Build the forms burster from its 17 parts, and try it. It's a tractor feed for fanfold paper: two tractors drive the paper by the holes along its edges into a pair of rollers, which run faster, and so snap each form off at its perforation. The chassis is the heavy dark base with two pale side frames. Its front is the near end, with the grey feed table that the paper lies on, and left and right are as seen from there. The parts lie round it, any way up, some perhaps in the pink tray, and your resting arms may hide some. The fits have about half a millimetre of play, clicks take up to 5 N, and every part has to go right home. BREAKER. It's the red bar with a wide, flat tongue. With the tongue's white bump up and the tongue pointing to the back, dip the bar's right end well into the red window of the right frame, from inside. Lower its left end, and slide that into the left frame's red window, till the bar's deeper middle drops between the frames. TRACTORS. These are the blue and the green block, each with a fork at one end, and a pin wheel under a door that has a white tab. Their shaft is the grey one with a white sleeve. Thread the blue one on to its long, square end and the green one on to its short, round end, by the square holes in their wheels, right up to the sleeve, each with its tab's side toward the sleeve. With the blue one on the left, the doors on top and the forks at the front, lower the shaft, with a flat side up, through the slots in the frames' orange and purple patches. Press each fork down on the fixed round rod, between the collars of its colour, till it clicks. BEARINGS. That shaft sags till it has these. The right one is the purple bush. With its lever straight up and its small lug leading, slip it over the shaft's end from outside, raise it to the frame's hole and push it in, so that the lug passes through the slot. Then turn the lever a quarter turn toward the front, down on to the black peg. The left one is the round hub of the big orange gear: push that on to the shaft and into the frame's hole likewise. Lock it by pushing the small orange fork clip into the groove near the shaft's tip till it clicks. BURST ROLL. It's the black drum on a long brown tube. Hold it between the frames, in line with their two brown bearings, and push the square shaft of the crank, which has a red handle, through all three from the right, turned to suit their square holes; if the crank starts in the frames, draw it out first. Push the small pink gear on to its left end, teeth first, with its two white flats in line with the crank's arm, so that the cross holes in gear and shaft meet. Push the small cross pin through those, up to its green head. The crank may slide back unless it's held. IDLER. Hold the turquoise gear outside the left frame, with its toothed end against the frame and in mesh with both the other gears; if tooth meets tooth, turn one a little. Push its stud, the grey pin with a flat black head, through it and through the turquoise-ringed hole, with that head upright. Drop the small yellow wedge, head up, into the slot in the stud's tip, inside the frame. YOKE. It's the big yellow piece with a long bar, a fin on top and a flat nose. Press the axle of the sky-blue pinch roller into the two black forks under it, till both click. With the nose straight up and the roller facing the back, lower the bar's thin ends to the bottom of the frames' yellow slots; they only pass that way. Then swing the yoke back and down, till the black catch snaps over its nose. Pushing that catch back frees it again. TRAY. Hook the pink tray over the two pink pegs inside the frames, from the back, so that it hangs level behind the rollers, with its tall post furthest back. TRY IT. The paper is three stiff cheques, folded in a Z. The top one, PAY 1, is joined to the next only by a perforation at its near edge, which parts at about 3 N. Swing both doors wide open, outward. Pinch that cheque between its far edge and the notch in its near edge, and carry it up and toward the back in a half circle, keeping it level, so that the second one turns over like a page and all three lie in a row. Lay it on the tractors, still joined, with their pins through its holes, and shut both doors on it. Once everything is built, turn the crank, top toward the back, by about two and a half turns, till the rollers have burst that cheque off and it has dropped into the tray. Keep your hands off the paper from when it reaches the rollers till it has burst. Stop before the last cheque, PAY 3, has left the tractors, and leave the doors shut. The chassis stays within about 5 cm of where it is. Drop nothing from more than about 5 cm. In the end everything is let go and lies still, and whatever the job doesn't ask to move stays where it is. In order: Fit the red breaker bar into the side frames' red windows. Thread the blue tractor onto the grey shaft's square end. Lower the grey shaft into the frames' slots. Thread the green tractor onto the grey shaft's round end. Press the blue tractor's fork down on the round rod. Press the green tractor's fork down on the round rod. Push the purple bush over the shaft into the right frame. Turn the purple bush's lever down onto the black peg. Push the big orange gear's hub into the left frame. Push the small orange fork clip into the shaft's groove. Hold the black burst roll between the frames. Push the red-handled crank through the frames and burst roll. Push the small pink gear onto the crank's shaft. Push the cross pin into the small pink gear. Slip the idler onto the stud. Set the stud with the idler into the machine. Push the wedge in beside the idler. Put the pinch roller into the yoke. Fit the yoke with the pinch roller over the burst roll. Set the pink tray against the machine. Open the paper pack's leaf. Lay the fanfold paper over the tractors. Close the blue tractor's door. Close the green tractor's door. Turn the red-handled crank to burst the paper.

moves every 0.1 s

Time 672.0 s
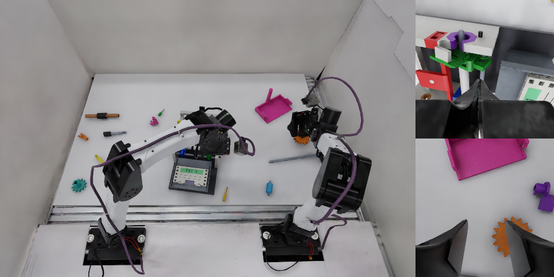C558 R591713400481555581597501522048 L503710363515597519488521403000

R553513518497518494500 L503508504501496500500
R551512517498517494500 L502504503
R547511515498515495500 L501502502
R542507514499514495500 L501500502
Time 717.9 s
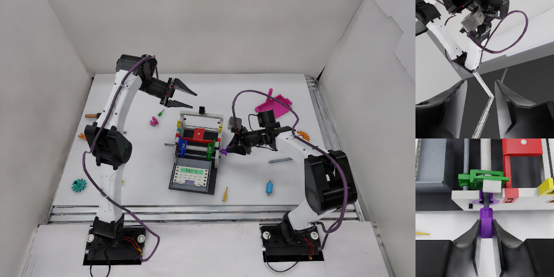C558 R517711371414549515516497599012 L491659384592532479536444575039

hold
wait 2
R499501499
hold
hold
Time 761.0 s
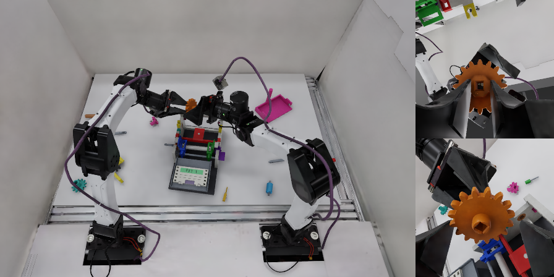C558 R485680392416516551551553568085 L484683394587550500520465592026

R527484485503500502500
R528482485504500502500
R531490492498503501460 L500489501
R535499500493506499460 L500479501
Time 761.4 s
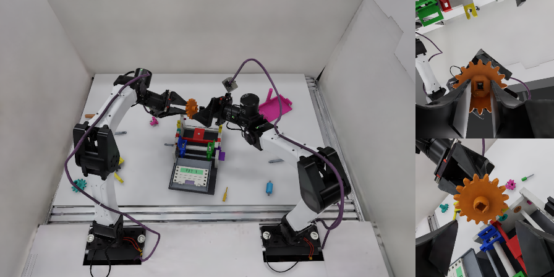C558 R493677390417515554552553567061 L484682394587550500520466592026

R538509510487511498460 L498465502
R541519514481514497483 L496454503501499501490
R536521512479514498487 L484476504498498504490
R533519510480514498500 L472507505494496508490
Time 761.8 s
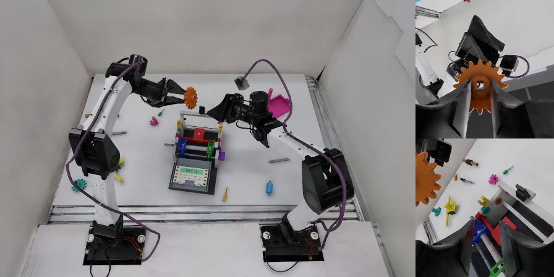C558 R504682394424524560561559553031 L484667394587549503519460590026

R530515510482514499500 L462535507491495512490
R522509507486511500500 L466538509492495512490
R522506508487511500500 L467540506494496512490
R524505509488512500500 L468541502494498512490
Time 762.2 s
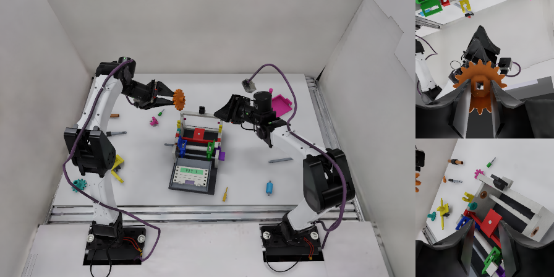C558 R510688396431534563567564539030 L473674396582557506516467593026

R527506511487513500500 L464544500493498513490
R523503510489512500500 L470534500495499510490
R523504509489512500500 L466535499495498510490
R524506508488512500500 L465536495494499511490
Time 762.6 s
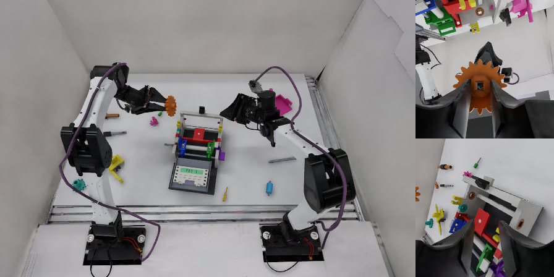C558 R516691398438541566571566526030 L463683396576564506516472595026

R528508509486513500500 L461539492493499512490
R524506509488512500500 L467530493495500510490
R524507508488512500500 L467530490494500510490
R524509505487512500500 L467531487494501510490
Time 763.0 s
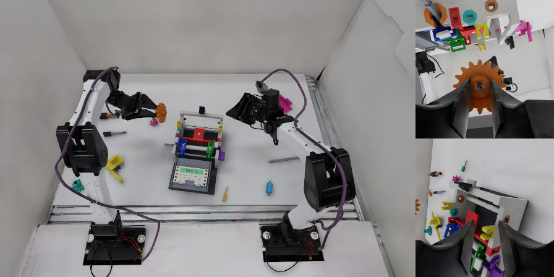C558 R523694400445549568574567512030 L453691395571571504516478596026

R528510506486514500500 L463534484492501510490
R525507505489512500500 L469527486494501509490
R525507504488513500500 L468527485494501509490
R525508503488513500500 L470530482493502508490
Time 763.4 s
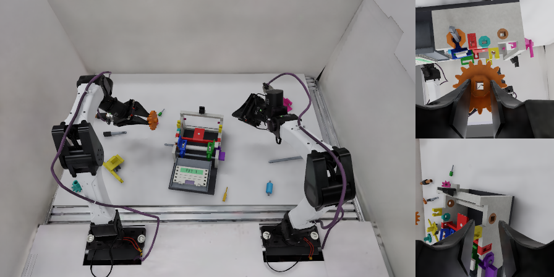C558 R529698401452556568575566498030 L444699391566575501516485598026

R529509503486514500500 L467534478492502509490
R525507503489512500500 L473527482494502507490
R527508501488513500500 L475531485495502507490
R528509499487514500500 L480535488497503506490
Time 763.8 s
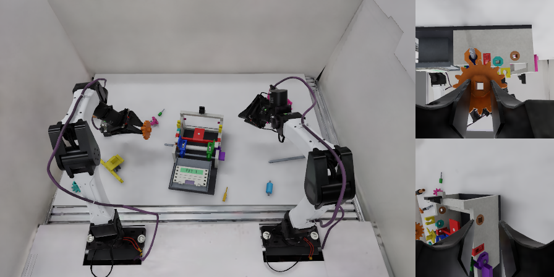C558 R536701401460563566575565484030 L437708386562578495516493598026

R530510499486515500500 L482540489497503505490
R537512498483518499500 L489545492499503505490
R541515495481520499500 L494549496500502504490
R532511494485517499500 L497540499501502503490
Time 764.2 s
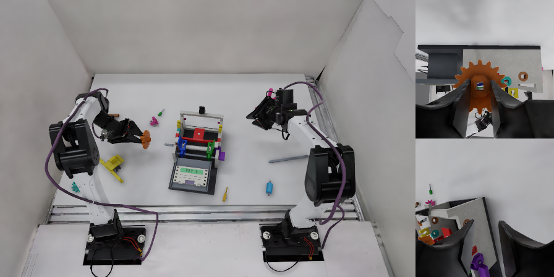C558 R545705401470572563572560465030 L435719382560579492517496598026

R534512490484518499500 L505528501501502503490
R536513488482519499500 L513518502501501502490
R543514485480522499500 L520515499
R547514483479524498500 L523510497
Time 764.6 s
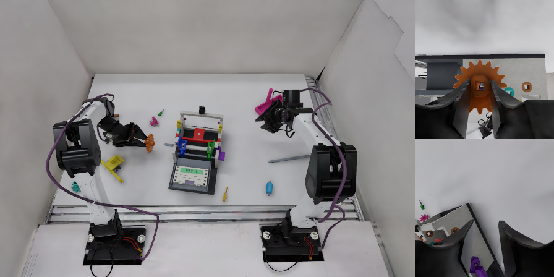C558 R555709398481581556565553446030 L438724381559580492519495598026

R546514477478524498500 L515504500
R545514474477524498500 L507500502
R544512471477524498500 L501498502
R544512468476524498500 L500498501
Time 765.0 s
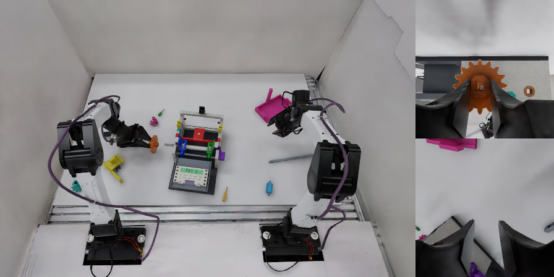C558 R568713393493590543553540425030 L441725381559580492519496598026

R542510464476524498500 L500497500
R541509461476524497500 L500497500
R537507460477523497500 L500497500
R532505461479521497500
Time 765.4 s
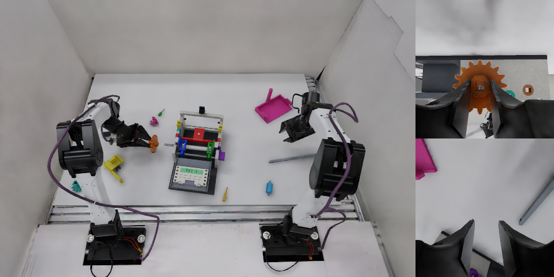C558 R579716385502596527538524411030 L441725382559580493519495598026

R527503465481519498500
R519500472485514498500
R516499475487512499500
R513498477488510499500
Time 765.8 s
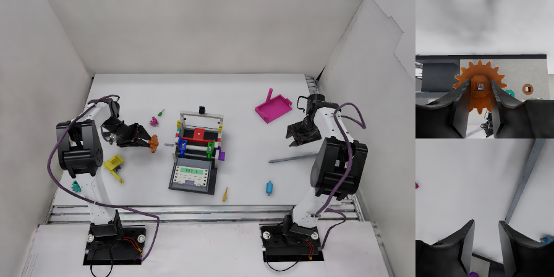C558 R584716379506599516528514405030 L441724382559580493518495598026

R513498477489510499500
R513498479489510499500
R512498479490509499500
R511497480490509499500
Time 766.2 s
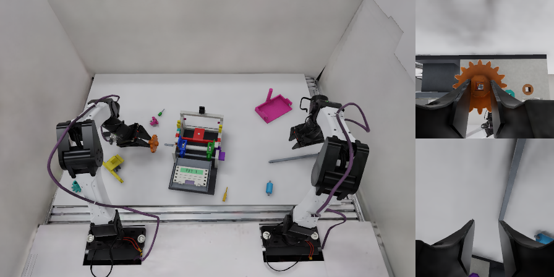C558 R586717377507599511523509403030 L441724382559581493518495598026

R511497480490509498500
R510497481490508498500
R508497483491507499500
R507497485493506499500
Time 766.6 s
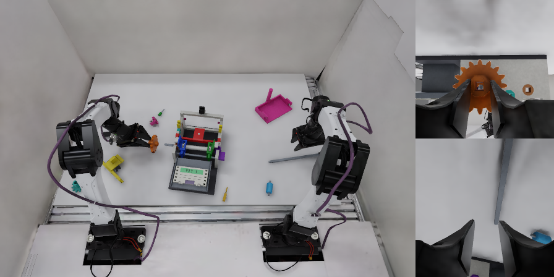C558 R588717374508599507519505402030 L441725382559581493518495598026

R506497486494505499500
R505497487494505499500
R504497487494505500500
R504497488495505500500
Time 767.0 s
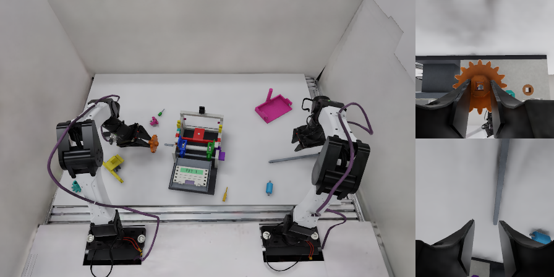C558 R588717374508599506518504402030 L441725382559581493519495598026

R504497489495504500500
R502497492496502500500
R500498495
R499499497
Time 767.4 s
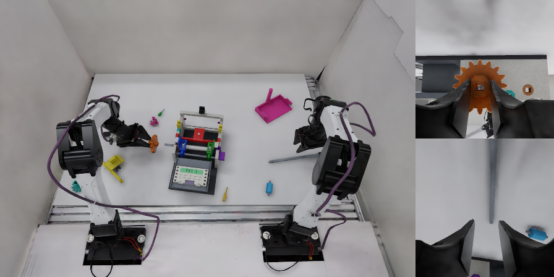C558 R589716372509600502515500401030 L441725382559581493519495598026

hold
hold
hold
hold
L504500500506500500490
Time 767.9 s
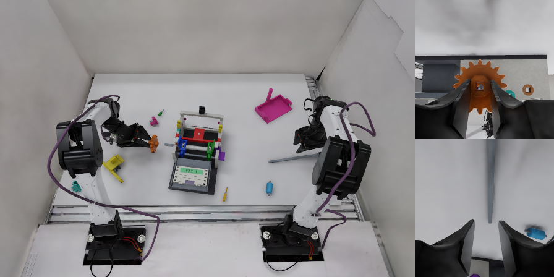C558 R589715371509600501515500401030 L441725381559581493519496598026

L508500500513500499490
L510498502518500499490
L511492511523499498490
L509490518523499498490
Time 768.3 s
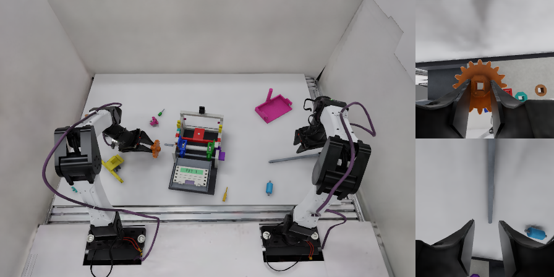C558 R589715371509600501515500401030 L444726377558582500520486597026

L509491519522498497490
L510492518521498496490
L510492517521499496490
L508490517517499496490
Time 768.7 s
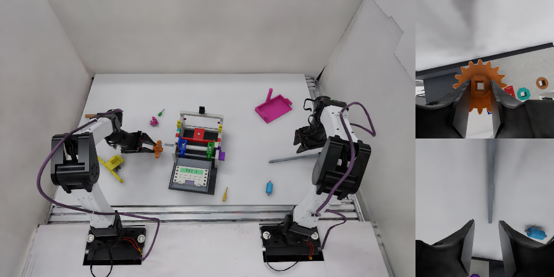C558 R589715371509600501515500401030 L446726378558581511519474595026

L506490519513499496490
L503490518510499496490
L503492514508499496490
L503492511506500497490
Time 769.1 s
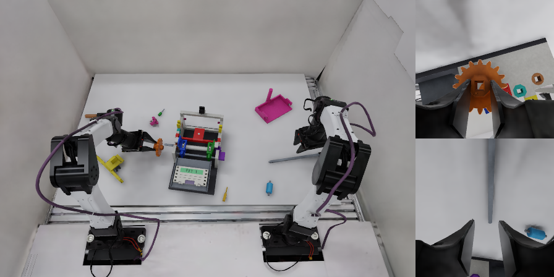C558 R589715371509600501515500401030 L447725380559579515519468593026

L503493510506500497490
L502493509505500497490
L502494507504500498490
L501495505
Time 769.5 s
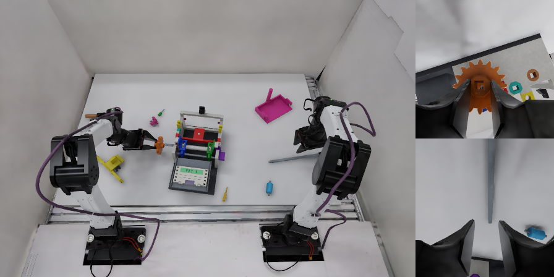C558 R589716371509600501515500401030 L447724382561577518518465592026

L500497503
L499498502
L499498501
L499498501
L499499501
hold
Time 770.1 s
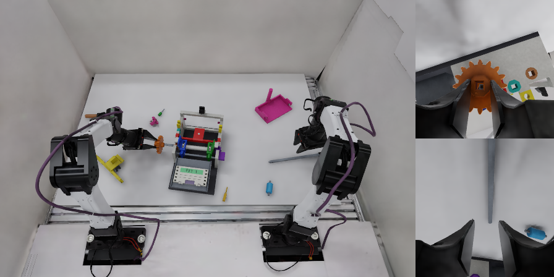C558 R589716371509600501515500401030 L448724382561577519518464592026

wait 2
L499499501
L500499502
L500499502
L500499502
L501500501
L503500500
L504500500
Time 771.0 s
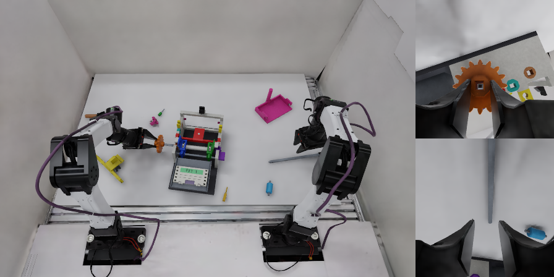C558 R589716371509600501515500401030 L448723383561577519517463591026

L505500499
L506500499
L506501499
L506500499
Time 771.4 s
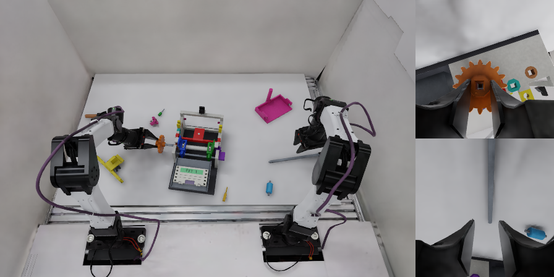C558 R589716371509600501515500401030 L449723382561577518518464592026

L506501499
L506501500
L505501500
L505501500
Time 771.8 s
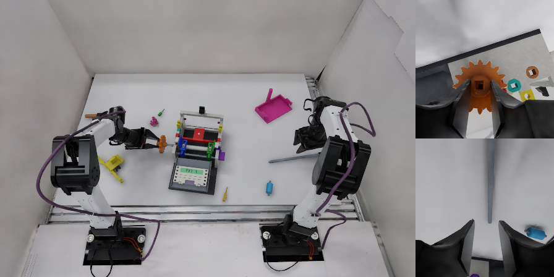C558 R589716371509600501515499401030 L450723382561577518518465592026

L504501500
L502501500
hold
hold
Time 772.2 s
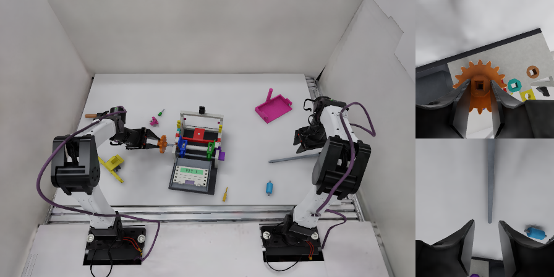C558 R589716371508600501515499401030 L451723382561577518518465592026

L504500499500499501490
L506500499498499502490
L508500498496499502490
L508501498494499502490
